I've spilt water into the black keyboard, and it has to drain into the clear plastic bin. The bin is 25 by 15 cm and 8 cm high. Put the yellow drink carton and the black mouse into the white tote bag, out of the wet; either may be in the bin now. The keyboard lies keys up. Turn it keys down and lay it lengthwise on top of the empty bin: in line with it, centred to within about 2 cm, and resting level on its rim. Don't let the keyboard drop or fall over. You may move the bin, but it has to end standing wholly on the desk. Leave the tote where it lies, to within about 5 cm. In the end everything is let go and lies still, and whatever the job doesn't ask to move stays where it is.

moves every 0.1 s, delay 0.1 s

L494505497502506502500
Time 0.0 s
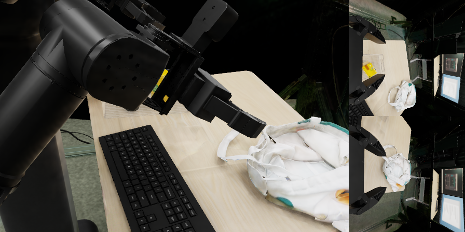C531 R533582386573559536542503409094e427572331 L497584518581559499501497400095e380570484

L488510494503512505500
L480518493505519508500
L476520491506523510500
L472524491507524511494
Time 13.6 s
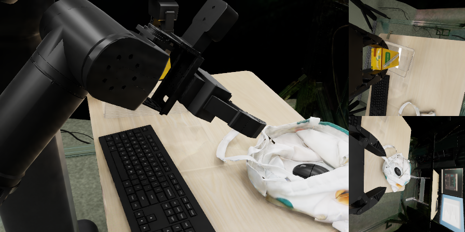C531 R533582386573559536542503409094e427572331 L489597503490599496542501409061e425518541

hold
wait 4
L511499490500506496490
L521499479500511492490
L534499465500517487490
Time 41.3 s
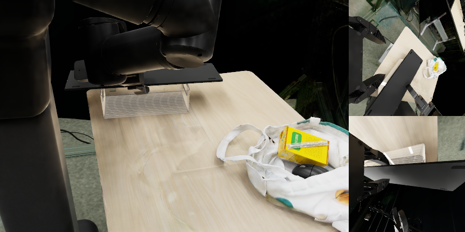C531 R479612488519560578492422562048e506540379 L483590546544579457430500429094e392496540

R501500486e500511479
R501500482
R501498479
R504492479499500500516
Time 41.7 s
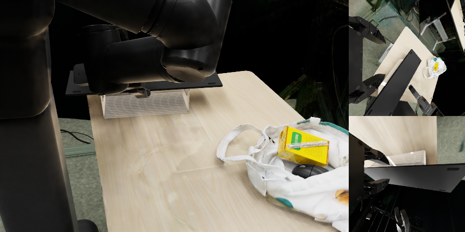C531 R480611482519559578491422562048e508541371 L483590546544579457430500429094e392496540

R506487481499500500516e506495478
R508481480500500500531e507493474
R508480477500501501523
R506481481500500500528
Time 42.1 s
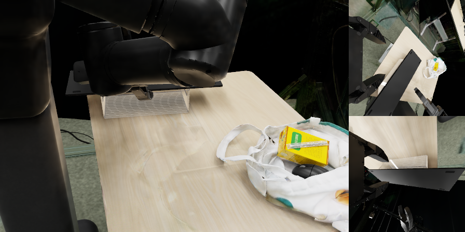C531 R483604474519559578492422562076e511538363 L483590546544579457430500429094e392496540

R506484484499500500518
R503492490499500500511
R501498497500500500505
R499502499
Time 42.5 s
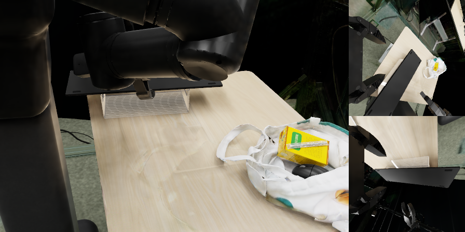C531 R485600470520559578491422562094e513534358 L483590546544579457430500429094e392496540

hold
R500502499
R500502499
hold
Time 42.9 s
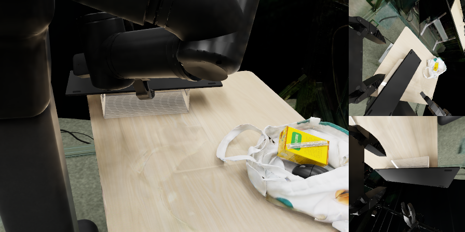C531 R485600470520559578491422561094e513534358 L483590546544579457430500429094e392496540

hold
hold
hold
hold
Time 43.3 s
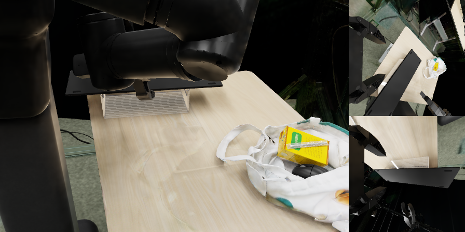C531 R485600470520559578491422562094e513534358 L483590546544579457430500429094e392496540

hold
hold
hold
hold
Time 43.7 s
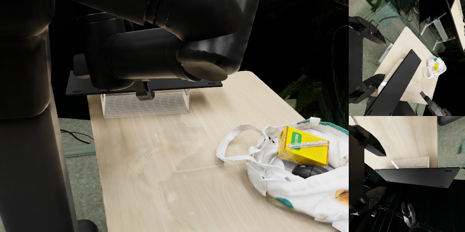C531 R485600470520559578492422562094e513534358 L483590546544579457430500429094e392496540

done
